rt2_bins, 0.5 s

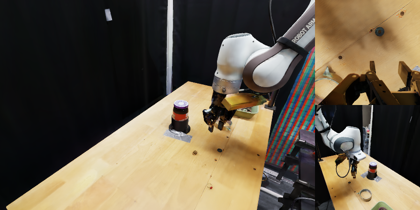R 501 112 81, 2 2 -100, 55 84 3, 42. Camera 357 658 484, 55 -67 -50, -78 -63 -1

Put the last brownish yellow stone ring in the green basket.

0 139 175 121 128 127 128 133
